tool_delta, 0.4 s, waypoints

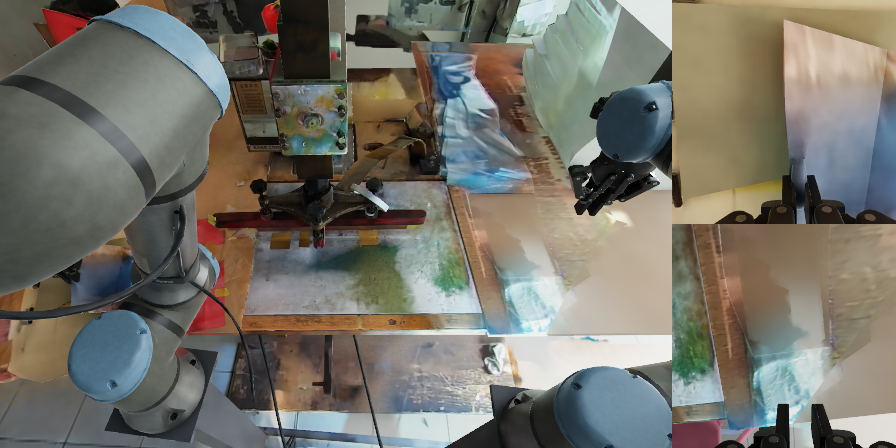R 441 502 423, 0 100 0, 99 0 -11, 18. L -570 675 387, 0 100 0, 96 0 29, 9. Camera 739, -1 79 61, 100 1 0

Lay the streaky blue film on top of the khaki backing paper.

R500500500500500500501 L514438527500500497491
